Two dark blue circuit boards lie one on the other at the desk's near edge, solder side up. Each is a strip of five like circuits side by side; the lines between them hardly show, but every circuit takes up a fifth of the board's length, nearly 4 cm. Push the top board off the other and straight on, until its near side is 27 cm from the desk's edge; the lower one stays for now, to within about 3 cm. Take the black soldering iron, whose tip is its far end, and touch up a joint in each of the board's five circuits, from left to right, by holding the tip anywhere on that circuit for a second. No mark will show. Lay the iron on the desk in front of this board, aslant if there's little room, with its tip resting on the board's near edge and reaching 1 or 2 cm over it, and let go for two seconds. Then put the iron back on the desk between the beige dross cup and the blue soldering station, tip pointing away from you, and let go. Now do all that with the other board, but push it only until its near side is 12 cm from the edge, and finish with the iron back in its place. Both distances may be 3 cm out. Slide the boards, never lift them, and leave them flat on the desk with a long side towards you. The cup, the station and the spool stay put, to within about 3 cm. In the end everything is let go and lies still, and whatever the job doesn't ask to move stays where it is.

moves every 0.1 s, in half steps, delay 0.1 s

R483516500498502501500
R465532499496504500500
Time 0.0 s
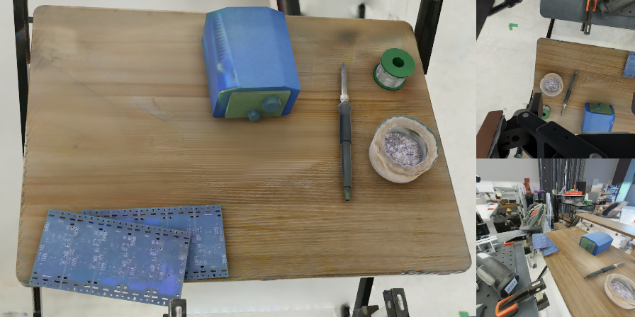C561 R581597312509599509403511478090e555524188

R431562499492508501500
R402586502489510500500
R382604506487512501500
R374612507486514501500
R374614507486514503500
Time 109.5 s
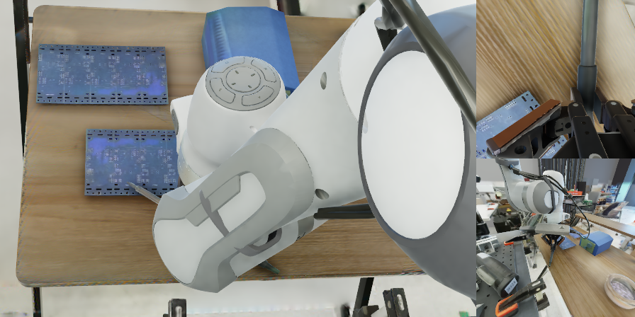C561 R517718336501600500454501411017e543556283

R500494496
R500496494
R500496494
R500496494
R500496494
R500496494
R500496494
R500496494
R500496494
R500496494
R499494496
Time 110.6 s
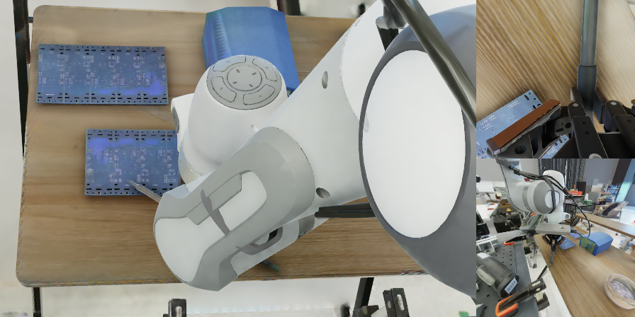C561 R517718336501600501454501411017e543556283

R499494496
R499494498
R501494497
R502494499
R502496499
hold
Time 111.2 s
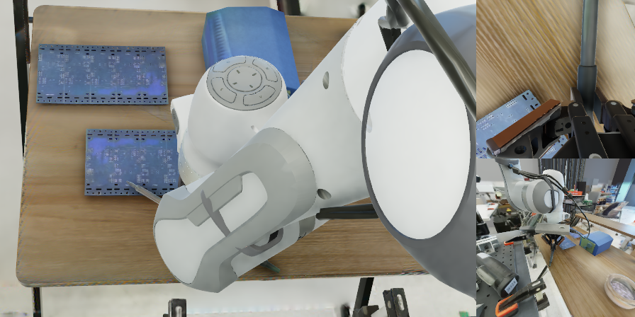C561 R517717336500600500454501411017e543555283

hold
hold
hold
R498502501500500500533
R498502501500500500533
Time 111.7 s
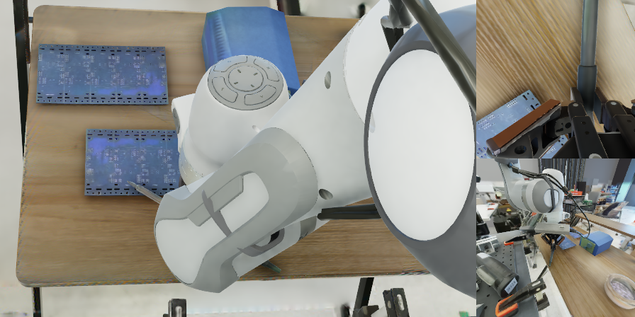C561 R517717335500600500454501411017e543555282

R498502501500500500533
R498502501500500500523
R500502500500500500510
hold
hold
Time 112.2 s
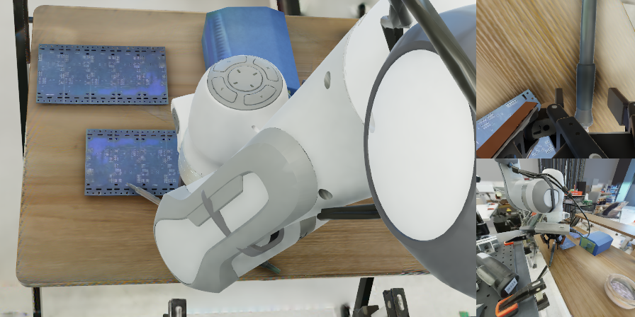C561 R517717335500600500454501411050e543555282

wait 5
R501506502
R501510502
R501510502
R501510502
R501510502
R501510502
R501510502
R501508502
R500506504
R500504506
R500502506
R500500506
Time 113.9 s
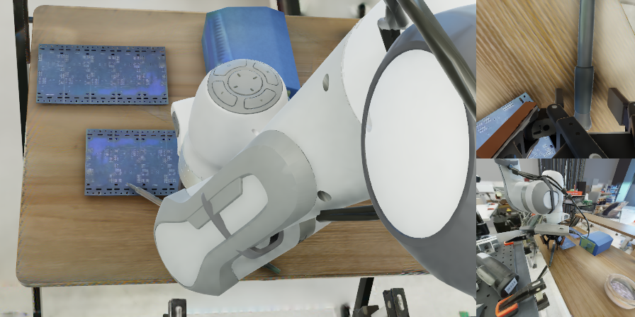C561 R517718335500600500454500411050e543556283

R498500507
R498500505
R499502503
R498502501
hold
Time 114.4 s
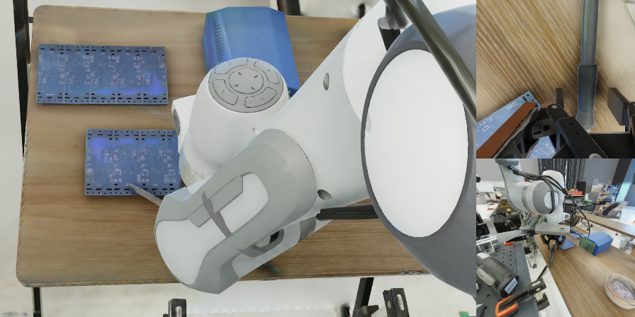C561 R517718336500600501453501411050e543556283

hold
hold
hold
hold
hold
R502498499499502498460
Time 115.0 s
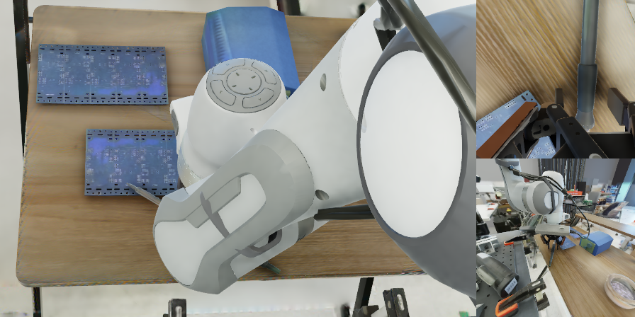C561 R517718336500600501454501411050e543556283

R502498499500502500460
R500498500500500500460
R500498500500500500467
R500498500500500500482
R500498500500500500483
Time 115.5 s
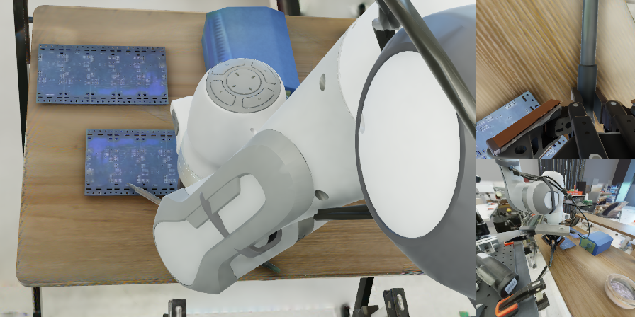C561 R517718336500600501453501412017e543556283

R502498499500500500483
R502498499500500500483
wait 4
R500464500
R500430500
R518392512500510500490
R538362519498518501490
R570376535498534501490
R592404541496546501490
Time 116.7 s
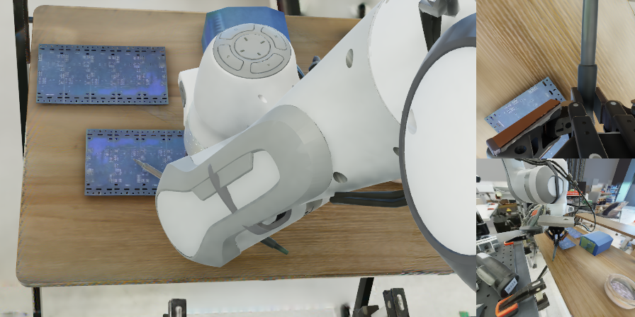C561 R519707341502600502449502414017e546550279

R601436548497552503490
R599462554497556503490
R595472566497556503490
R591476574497556503490
R590476581498558505490
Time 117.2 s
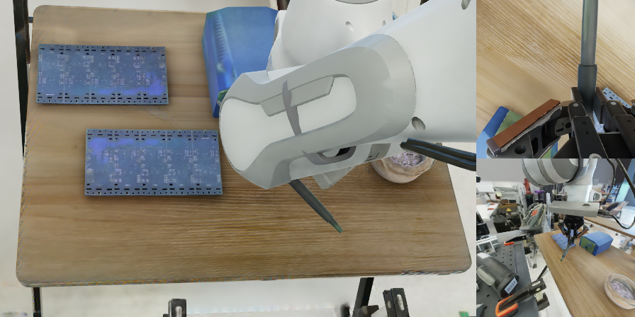C561 R540695352504600501424503435017e554544274

R590480585498558505490
R590486587498558505490
R591490589498558507490
R585506591498556507490
R584520592498554507490
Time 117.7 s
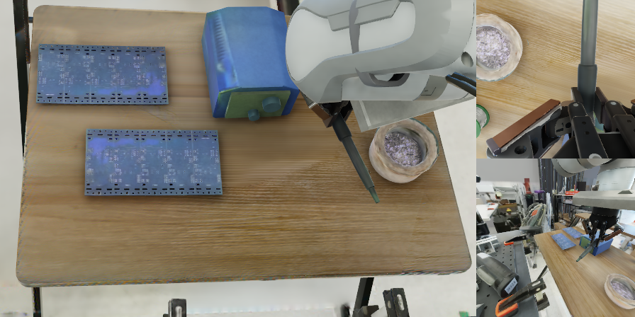C561 R560688366504600500406504466017e558547276

R554560576498540507490
R524594561498526507490
R497620546498514507490
R482630537498508507490
R482620535500506506490
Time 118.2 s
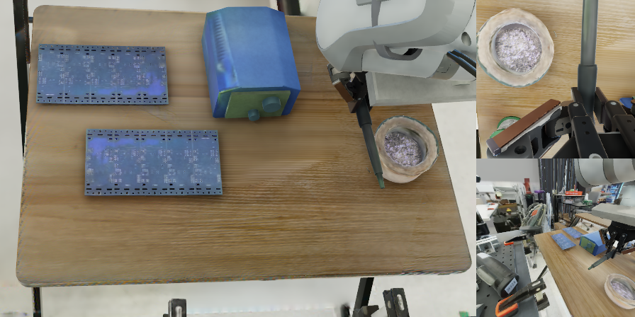C561 R571699376504600498401504485017e561559284

R483606533502504506490
R488578529502504506490
R491556525504504505490
R493536520504504505490
R494524517504504505490
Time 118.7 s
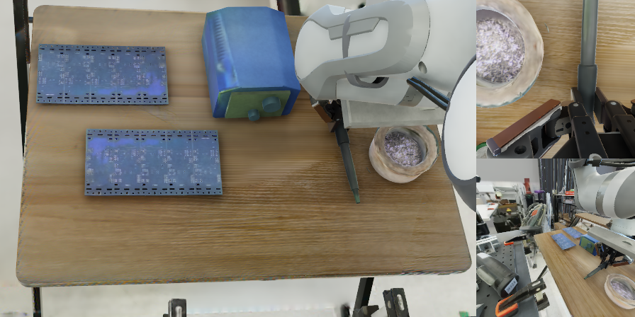C561 R569715378503600497401503486017e562572291

R493514514
R494510513
R494508511
R494508511
R494508511
R494508511
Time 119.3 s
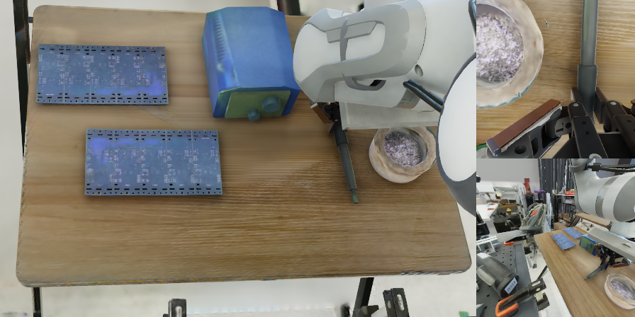C561 R569717379503600498401502486017e562574291

R493508509
R496508506
R497506503
hold
hold
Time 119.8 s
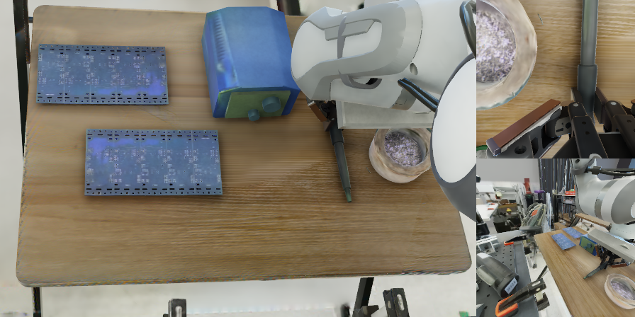C561 R568718380501600499401501488017e561575292

hold
R502496499500498500540
R499494498499498498540
R499488498500500500540
R499482498500500500538
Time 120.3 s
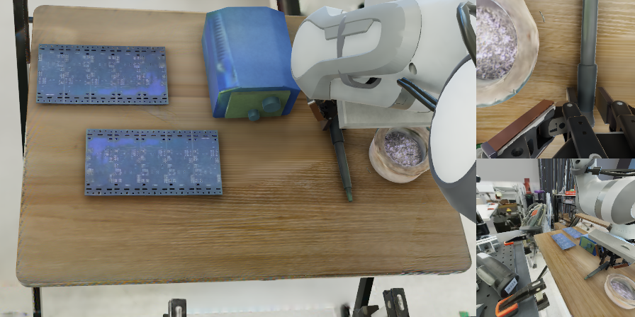C561 R568718381501600499401501487033e561575292

R500454496498500501526
R500424494498500501513
R501390480
R500364461
R499352438
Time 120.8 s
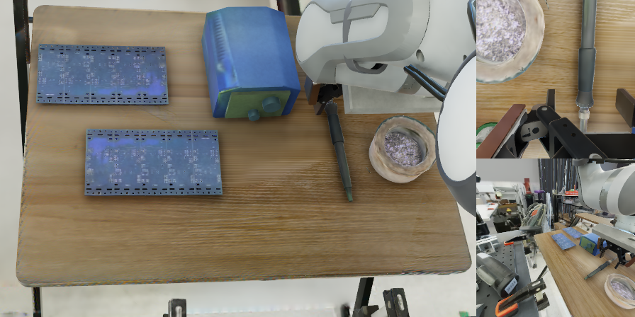C561 R569710384501600501401502487065e561571290

R498350419494500500500
R499390421494500500500
R499432432494500500500
R500472444
R499494455
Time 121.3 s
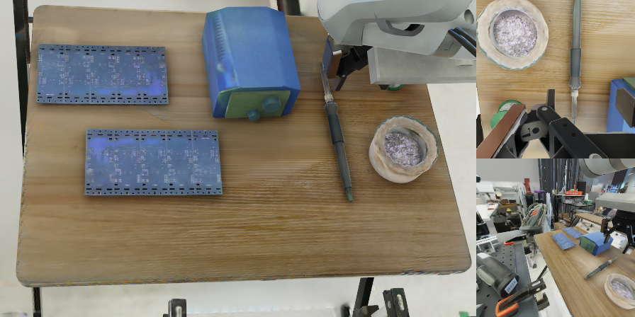C561 R569689379502600501401502487065e560555282

R501502463
R501498470
R502492478
R500488485
R499488492
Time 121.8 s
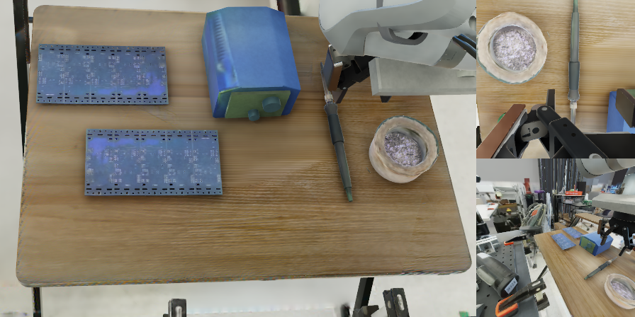C561 R569690375502600498401501487065e560553281

R496490495
R496496500
hold
R499504503
R501506504
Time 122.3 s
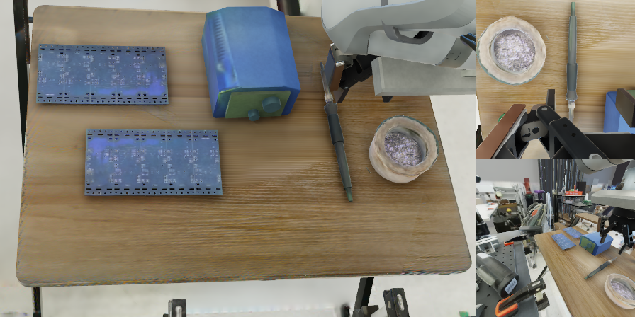C561 R568688374501600498401501487065e560552279

R503506503
R503504503
R501504504
R501504504
R501504504
R501504504
R501504504
R501504504
R501504504
R501504504
R501502504
R502502506
R500500506
